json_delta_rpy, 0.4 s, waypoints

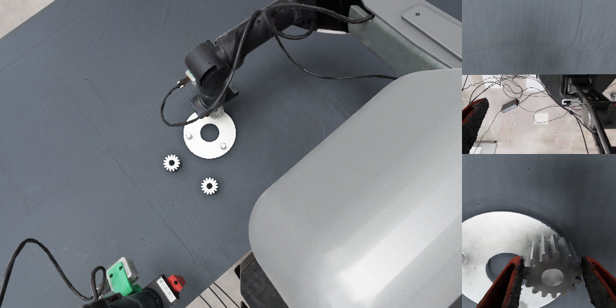R 411 -49 47, -1 -1 -100, -11 -99 1, 42. L 157 292 172, -13 -4 -99, -1 -100 4, 97. Camera 201 80 779, 13 -11 -98, -65 -76 0

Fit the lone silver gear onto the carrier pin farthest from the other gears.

{"right": {"position": {"x": -1.2, "y": 0.4, "z": -18.9}, "rotation": {"roll": 0.3, "pitch": -0.4, "yaw": 0.3}, "grip": 0.00}}
